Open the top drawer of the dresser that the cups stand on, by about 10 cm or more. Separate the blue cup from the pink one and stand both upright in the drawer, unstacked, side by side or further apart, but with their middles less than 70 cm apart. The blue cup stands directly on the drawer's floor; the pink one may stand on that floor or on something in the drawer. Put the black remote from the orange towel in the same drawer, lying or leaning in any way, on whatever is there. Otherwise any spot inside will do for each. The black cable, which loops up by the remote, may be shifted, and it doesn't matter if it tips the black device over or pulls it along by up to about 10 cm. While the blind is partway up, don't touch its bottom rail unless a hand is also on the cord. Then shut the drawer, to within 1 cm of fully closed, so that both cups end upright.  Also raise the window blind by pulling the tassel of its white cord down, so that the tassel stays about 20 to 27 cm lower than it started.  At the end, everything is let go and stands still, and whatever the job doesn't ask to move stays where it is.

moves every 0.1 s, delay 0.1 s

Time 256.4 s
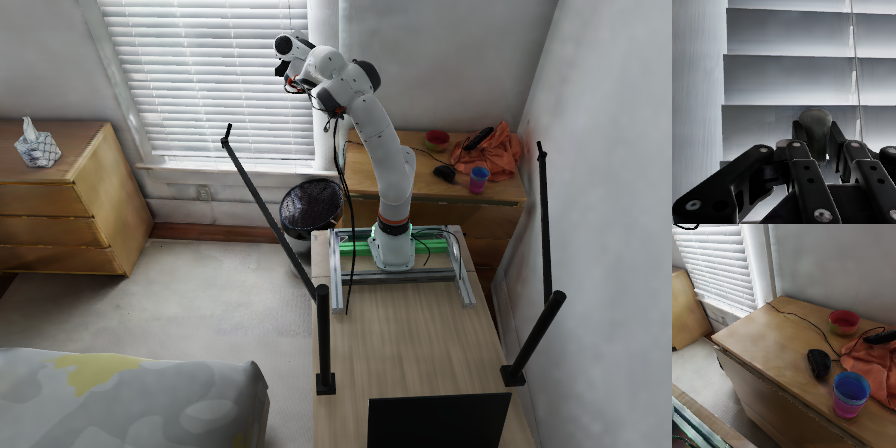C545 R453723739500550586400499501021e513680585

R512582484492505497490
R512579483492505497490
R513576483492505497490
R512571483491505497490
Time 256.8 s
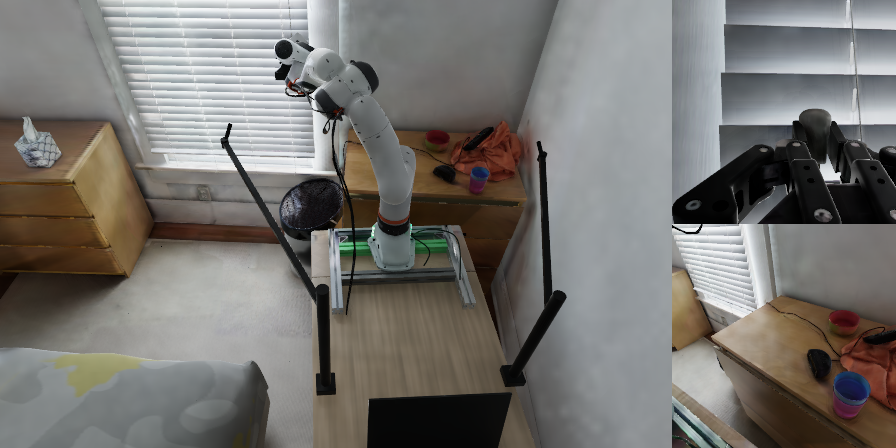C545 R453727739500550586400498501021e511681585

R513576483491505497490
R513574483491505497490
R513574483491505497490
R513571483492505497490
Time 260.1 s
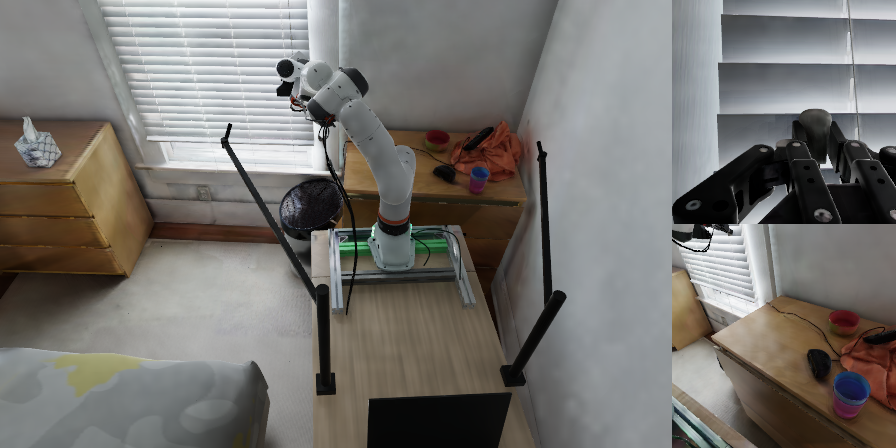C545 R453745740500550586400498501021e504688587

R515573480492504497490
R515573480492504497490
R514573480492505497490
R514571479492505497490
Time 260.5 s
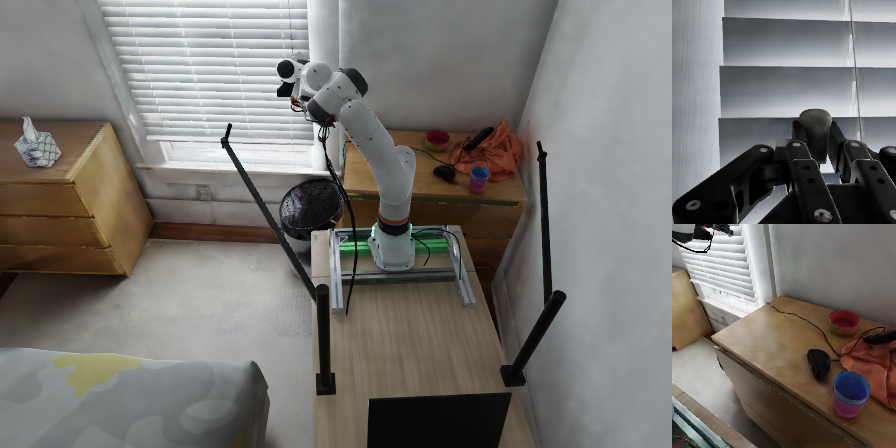C545 R453746741500550586400498501021e504688587

R514568479491505497490
R514567479492505497490
R514553479492504497490
R514540479492505497490
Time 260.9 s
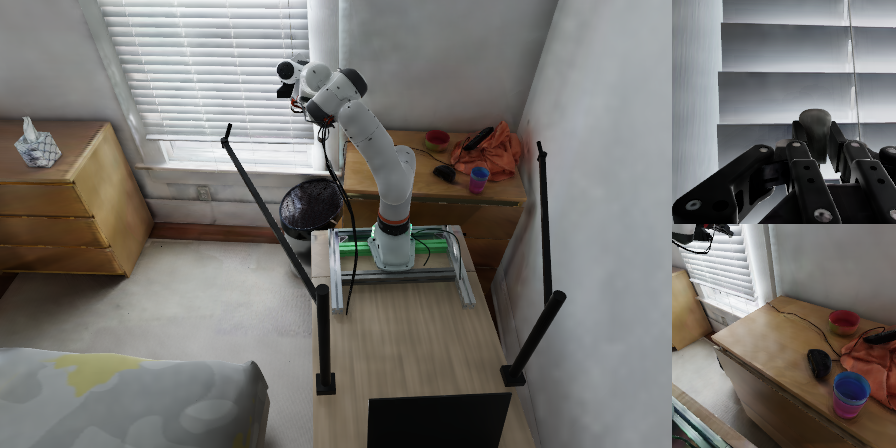C545 R453747741499550586400498501021e504689587

R514525479492504497490
R514509478492504497490
R513510478492504497490
R510510479492503497490
R507509481493502498490
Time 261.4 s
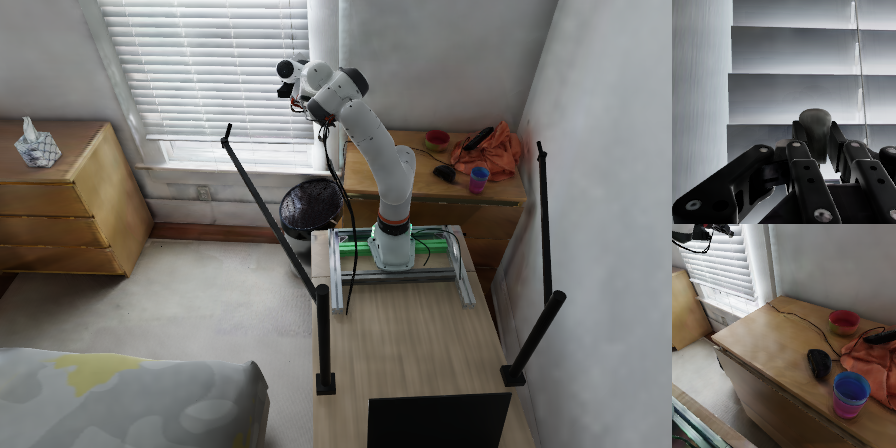C545 R455747739502553585400499503021e505687587

R506509483494502498490
R506509485495502498490
R506509486495502498490
R506509487496501499490
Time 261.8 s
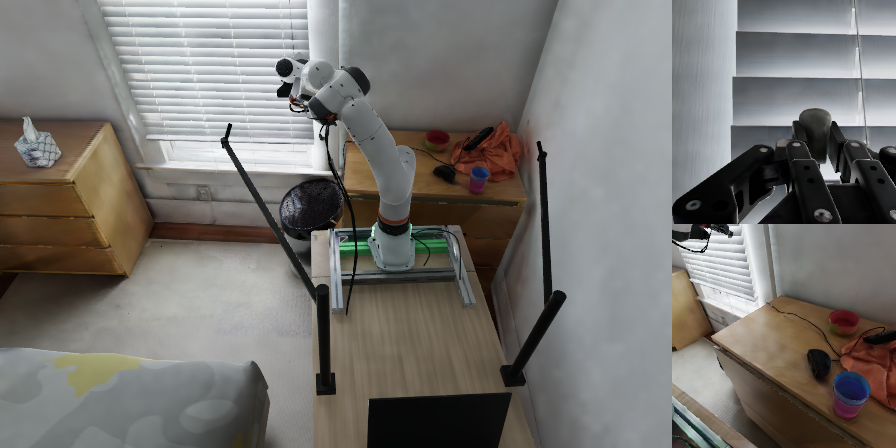C545 R455747738503554584400500504021e506686586

R505509489497501499490
R504509492
R503509494
R502509495
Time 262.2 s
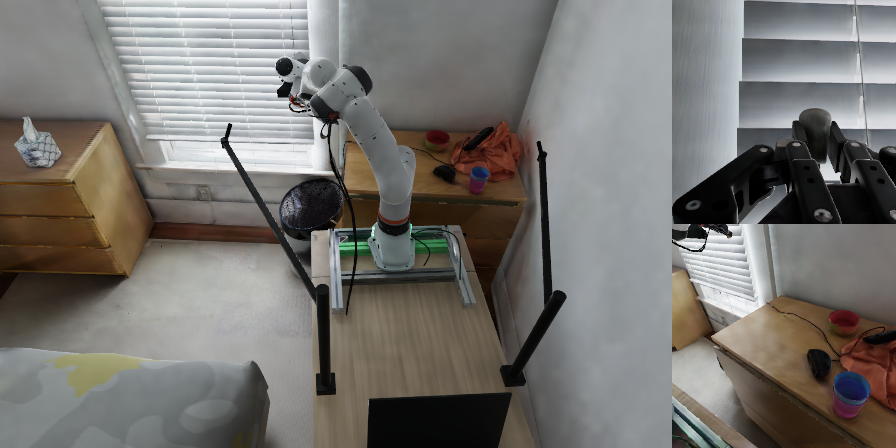C545 R456747736504556583400500504021e507685585

R502509496
R502509496
R502509496499500499532
R502509496499500499532
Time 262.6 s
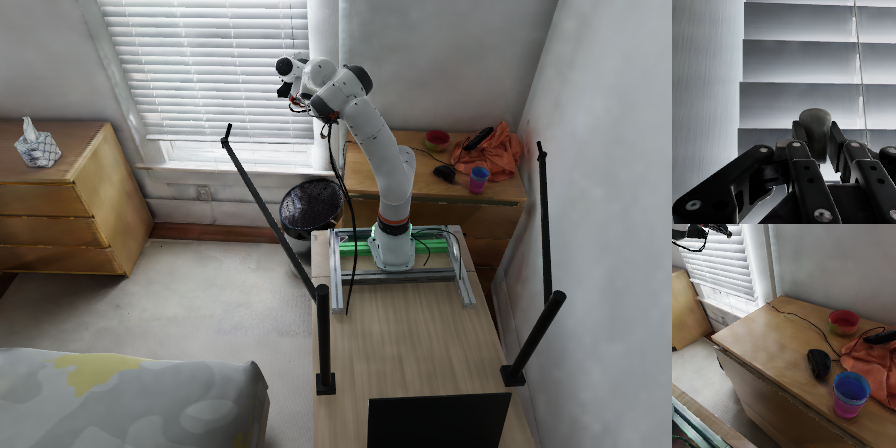C545 R456747736504556583400500504021e507684585

R502509497499500499531
R500501499500500500523
R499493502502500500513
R498491503
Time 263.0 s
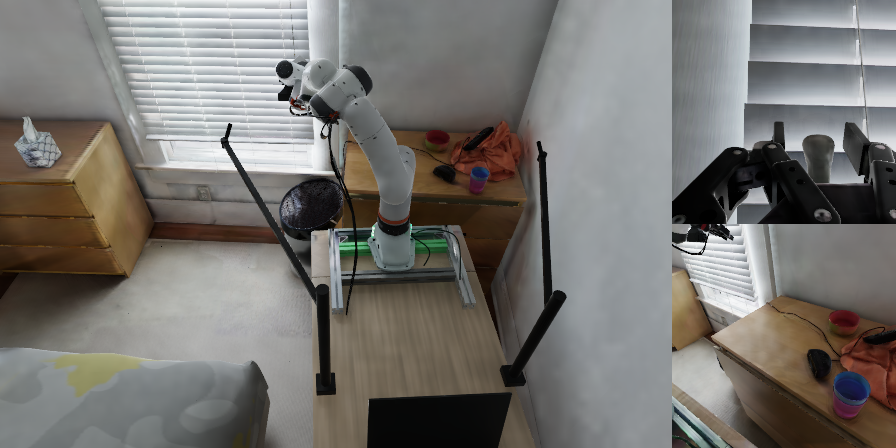C545 R457751734505558581400502504054e507684585

R498491503
R499492503
R499494503
R500497503
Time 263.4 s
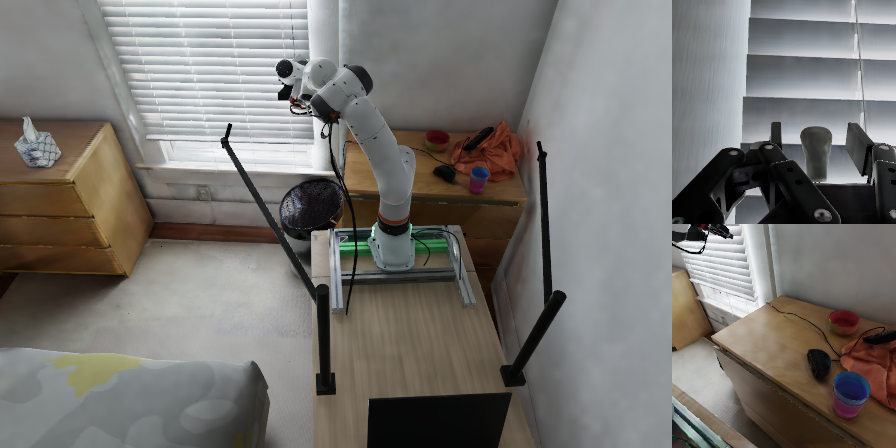C545 R456749735504557582400502504053e508684585

R500499502
hold
hold
R499496493
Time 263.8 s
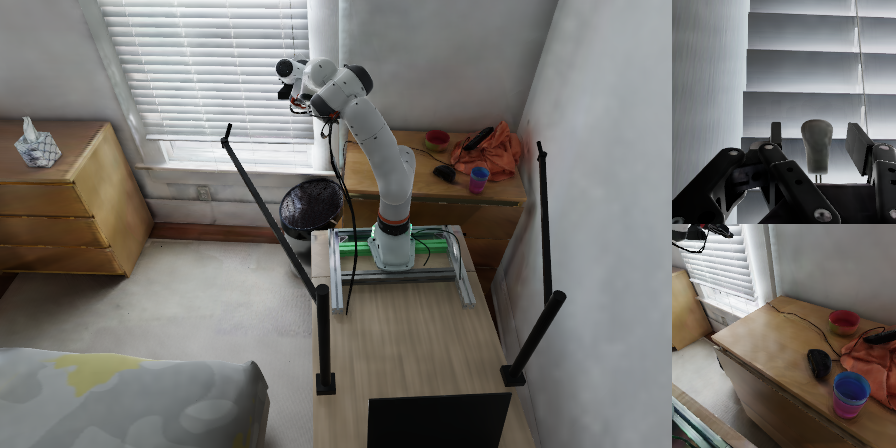C545 R457749735504557582400501504053e507684584

R499491486
R501484473499500500500
R504481461497500500500
R519487457490500501500
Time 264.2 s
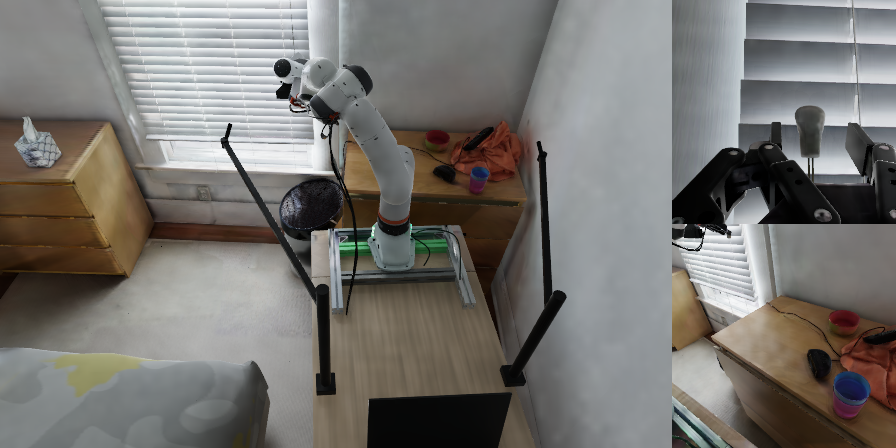C545 R455744731505554584400502505053e509681581

R533494457485500502500
R543500459481499502500
R546503461479497502500
R541505462479496502500
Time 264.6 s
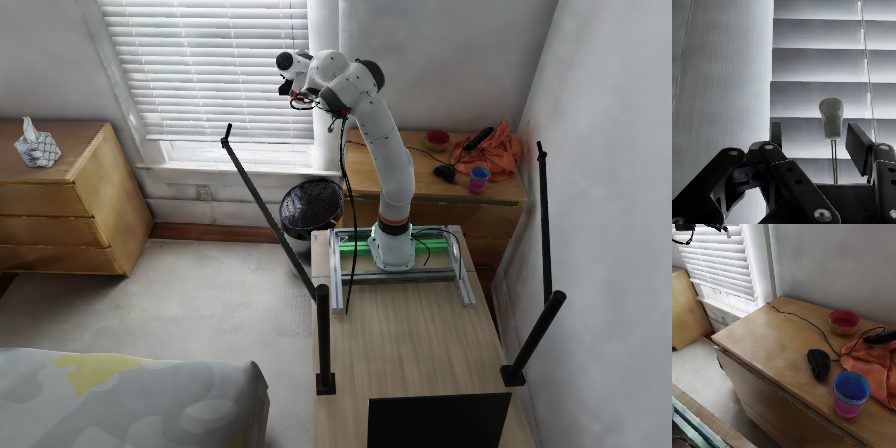C545 R465741723508563578400502509053e519674577

R531507463480496503500
R522507466483495503500
R514507471486495503500
R510506475488496503500
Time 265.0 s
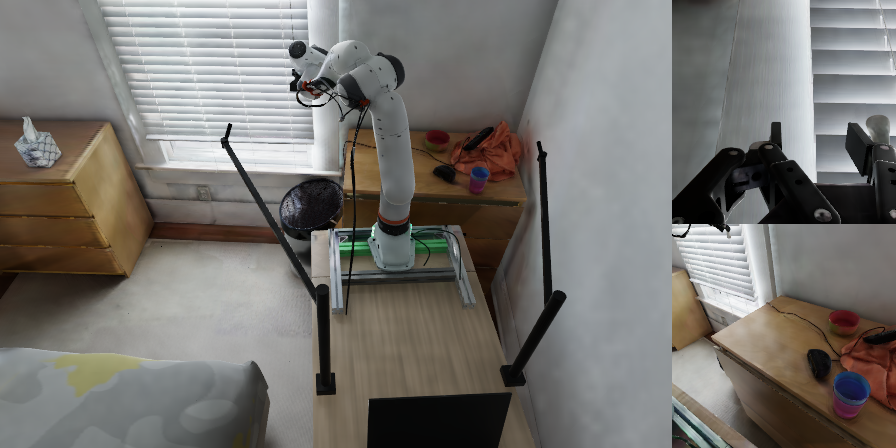C545 R475741717508572569400503508053e532668577

R507505478489496502500
R505504481490496502500
R504504482491496502500
R504503484492496502500
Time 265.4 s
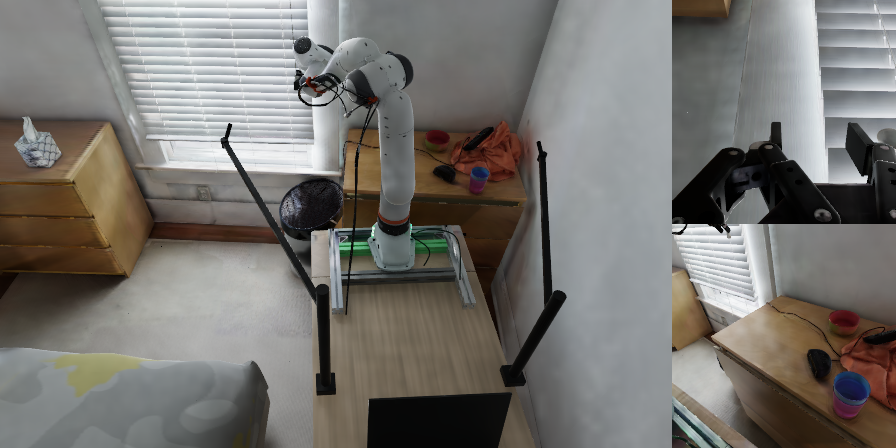C545 R479741714507576564400503508053e537666576

R505503484492497503500
R504503485492497503500
R501502486493496503500
R499502488494496502500
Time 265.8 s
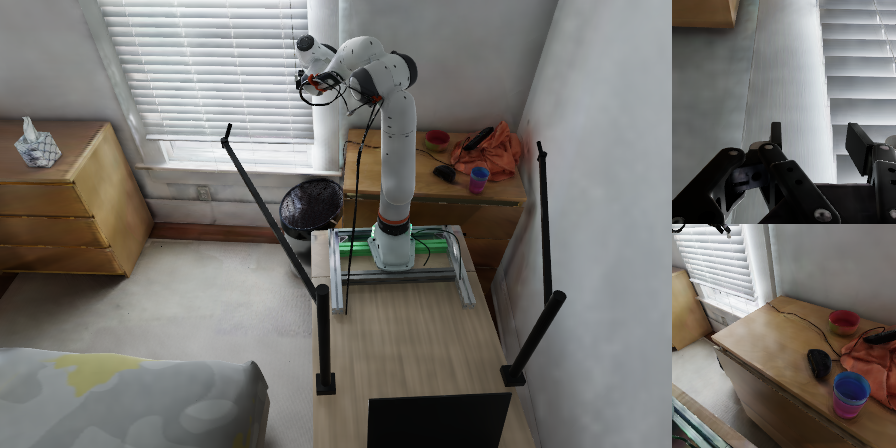C545 R481742712507578562400503508053e540666576

R497502489495496502500
R496503490495497502500
R495503491496497502500
R495502491496497502500
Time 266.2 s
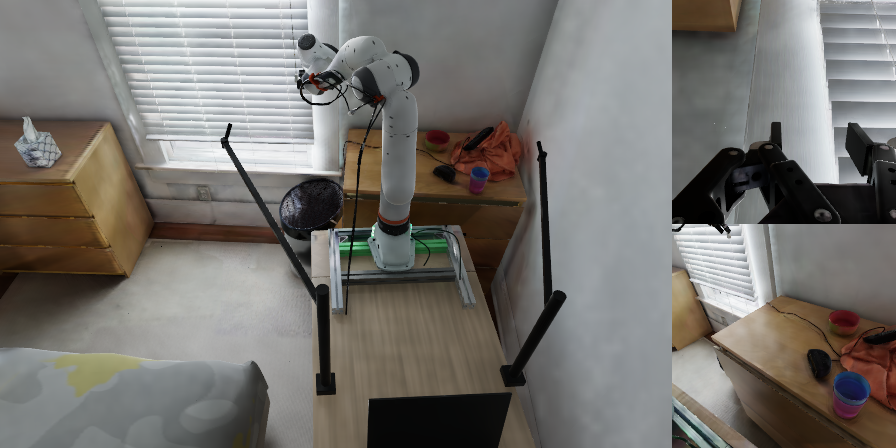C545 R481742711506580560400502507053e541665576

R497501493497497502500
R499500496498498501500
R501500498
hold
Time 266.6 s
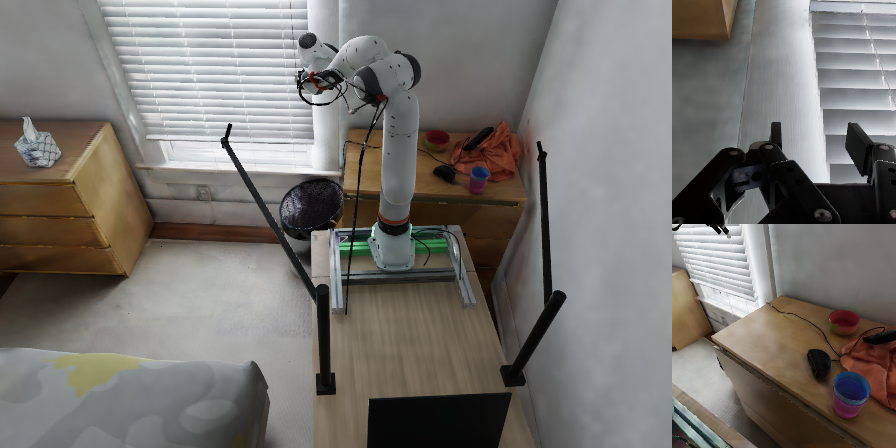C545 R480742710504581558400501505053e542665576

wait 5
R500500502
R500500502
R500500502
R500500502
R500500502
R500500502
R500500502
hold
R500500502
R500499502
R500499502
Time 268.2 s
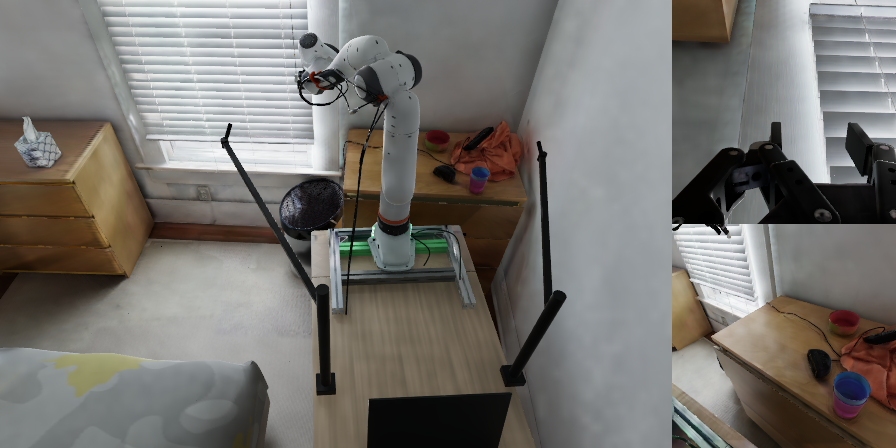C545 R480743709504582558400501504053e543665576

R500498502
R500498502
R500498502
hold
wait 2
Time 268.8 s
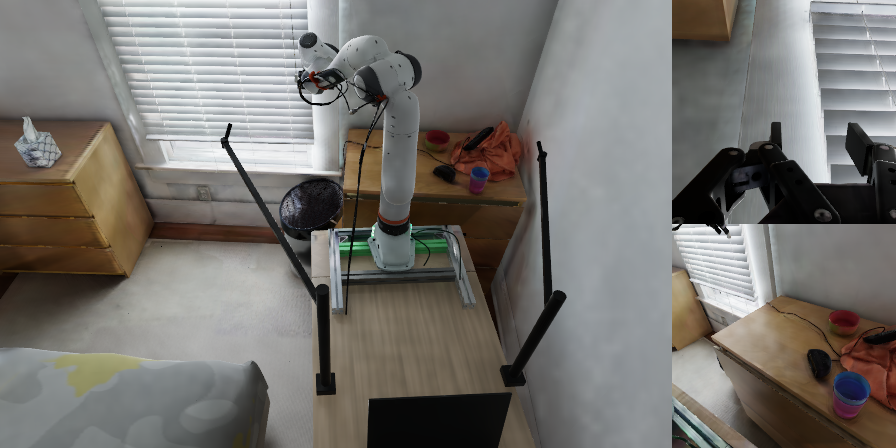C545 R480742710504581558400502505053e543665576

hold
R502502500e501500500
R509505501498501500500e502500501
R520510503497502500500e505499501
R533516504494502501500e508499502
R546523502492502501500e513499502
R557528500490502501500e517498502
